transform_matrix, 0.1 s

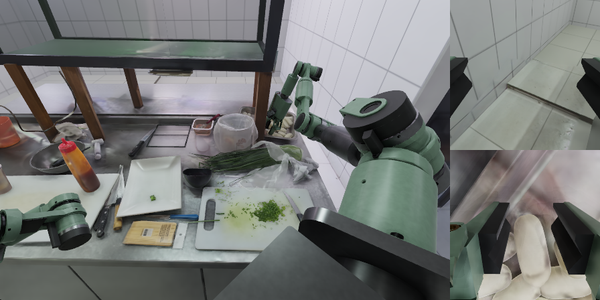R 651 -831 49, 24 9 -97, 95 -24 21, 32. L 604 341 176, 18 95 -25, 98 -19 0, 74. Base. Head -41 37. Camera 87 -37 631, 60 -53 -60, -66 -75 -1
right matrix: 0.216 0.946 0.242 0.651 0.966 -0.242 0.086 -0.831 0.140 0.215 -0.967 0.049; gripper: 0.032
left matrix: 0.050 0.982 0.184 0.604 0.250 -0.190 0.949 0.341 0.967 -0.001 -0.255 0.176; gripper: 0.074
base: 0.000 0.000 0.000
head: -0.714 0.652

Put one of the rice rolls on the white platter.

right matrix: 0.219 0.944 0.247 0.652 0.965 -0.247 0.087 -0.832 0.143 0.220 -0.965 0.047; gripper: 0.033
left matrix: 0.050 0.982 0.184 0.605 0.250 -0.190 0.949 0.341 0.967 -0.001 -0.255 0.176; gripper: 0.075
